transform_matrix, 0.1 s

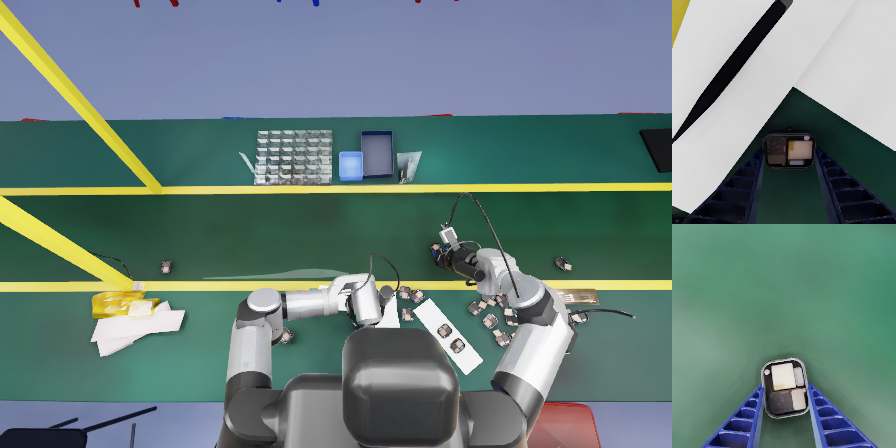R 531 -291 11, 57 29 -76, 46 -89 0, 37. L 284 1 17, 0 0 -100, -86 -52 0, 44. Camera 53 45 1259, 42 2 -91, 0 -100 -2
right matrix: 0.681 0.455 0.574 0.531 0.349 -0.890 0.292 -0.291 0.644 0.001 -0.765 0.011; gripper: 0.037
left matrix: 0.518 -0.856 -0.003 0.284 -0.856 -0.518 0.001 0.001 -0.002 0.002 -1.000 0.017; gripper: 0.044

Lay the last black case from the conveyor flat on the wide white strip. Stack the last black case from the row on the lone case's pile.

right matrix: 0.680 0.455 0.574 0.530 0.349 -0.890 0.292 -0.292 0.645 0.002 -0.765 0.013; gripper: 0.000
left matrix: 0.519 -0.855 -0.004 0.284 -0.855 -0.519 0.001 0.001 -0.002 0.003 -1.000 0.017; gripper: 0.000
